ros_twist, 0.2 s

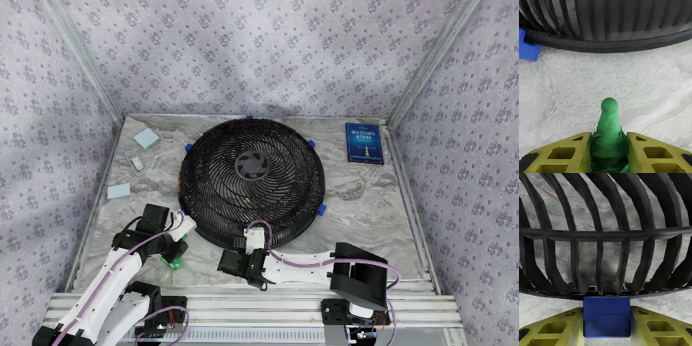R 160 4 29, 50 2 -87, 6 -100 1, 27. L 178 239 68, 28 -24 -93, -64 -77 0, 20. Camera -92 4 968, 51 -1 -86, 2 -100 2

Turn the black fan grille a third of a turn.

right_twist: {linear: {x: -0.009, y: -0.091, z: -0.002}, angular: {x: -0.06, y: 0.06, z: 0.74}}
right_gripper: {position: 0.000}
left_twist: {linear: {x: 0.000, y: 0.000, z: 0.000}, angular: {x: 0.00, y: 0.00, z: 0.00}}
left_gripper: {position: 0.000}
